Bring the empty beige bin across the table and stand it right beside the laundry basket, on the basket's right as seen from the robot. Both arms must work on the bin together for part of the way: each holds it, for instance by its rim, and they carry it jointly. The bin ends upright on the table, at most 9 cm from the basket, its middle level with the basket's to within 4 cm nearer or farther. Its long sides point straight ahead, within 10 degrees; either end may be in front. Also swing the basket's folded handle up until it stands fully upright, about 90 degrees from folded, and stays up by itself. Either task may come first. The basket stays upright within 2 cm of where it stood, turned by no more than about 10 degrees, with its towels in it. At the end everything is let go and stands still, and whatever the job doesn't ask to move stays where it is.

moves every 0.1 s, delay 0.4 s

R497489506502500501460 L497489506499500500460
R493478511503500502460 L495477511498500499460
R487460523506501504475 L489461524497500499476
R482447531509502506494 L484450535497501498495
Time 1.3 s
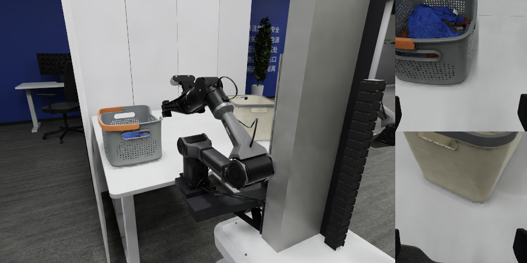C518 R617559520452562562581504559100 L480547455454550573586503552100

R484448535509503506500 L483455540497502498500
R487455535507505506500 L484464540498503498500
R489462534506506505500 L485472539497503499500
R493473525505505503500 L490481528498503499500
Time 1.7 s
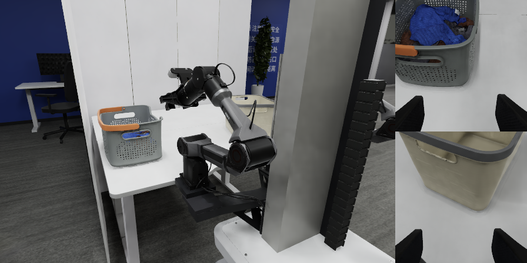C518 R614553524451559564581504558060 L478540459454554570585504552061

R496476527504506503500 L487485529498503499500
R496475531504507502500 L485486533498503498500
R496472538504509503500 L479486538497503497500
R497478530504507502500 L484489529
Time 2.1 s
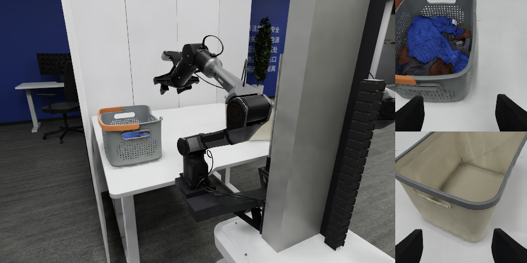C518 R610540534451552570584505555060 L472529471457559568587505550061

R498481532504509502500 L482492528499503498500
R499483537503511501500 L477495530500503497500
R499482543503512501500 L472495534500504497500
R499484533504509501500 L479495526501504498500
